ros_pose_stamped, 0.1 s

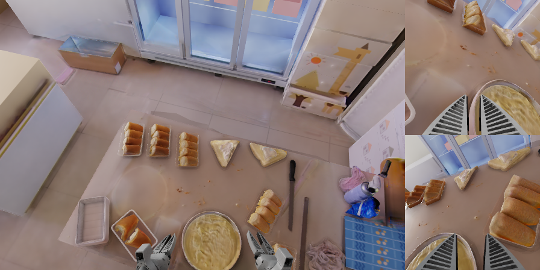R 234 -187 130, 79 27 -54, -1 -89 -46, 43. L 223 175 104, 71 -32 -62, 1 -88 47, 18. Camera 72 35 1294, 49 1 -87, 1 -100 0
right_pose: {position: {x: 0.2340, y: -0.1871, z: 0.1303}, orientation: {x: -0.872, y: 0.108, z: -0.428, w: 0.210}}
right_gripper: {position: 0.0425}
left_pose: {position: {x: 0.2233, y: 0.1746, z: 0.1035}, orientation: {x: 0.896, y: 0.098, z: 0.373, w: 0.221}}
left_gripper: {position: 0.0177}

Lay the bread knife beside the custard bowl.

right_pose: {position: {x: 0.2688, y: -0.2137, z: 0.1396}, orientation: {x: -0.877, y: 0.104, z: -0.433, w: 0.181}}
right_gripper: {position: 0.0444}
left_pose: {position: {x: 0.2226, y: 0.1742, z: 0.1036}, orientation: {x: 0.897, y: 0.098, z: 0.370, w: 0.222}}
left_gripper: {position: 0.0198}
